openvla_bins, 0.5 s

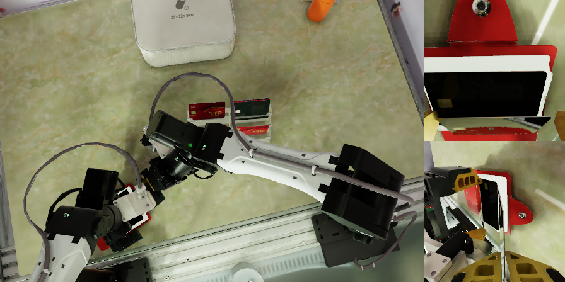R -126 97 708, -60 53 60, 57 -24 78, 1. L -217 181 755, 4 17 99, 53 83 -16, 92. Camera 808, 0 -17 -99

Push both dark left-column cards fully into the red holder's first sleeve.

128 128 128 128 128 128 0 128 127 128 128 128 128 254
